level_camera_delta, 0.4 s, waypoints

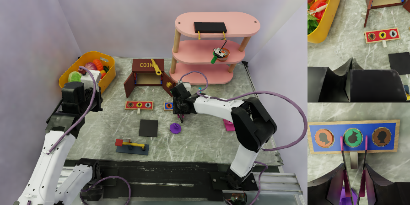R 146 807 483, 0 82 57, 100 -1 0, 36. L -222 613 421, 15 50 85, 98 -1 -17, 0. Camera 846, 1 83 55, 100 -1 0

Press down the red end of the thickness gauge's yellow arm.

R500495503502500500499 L500499500499499500500
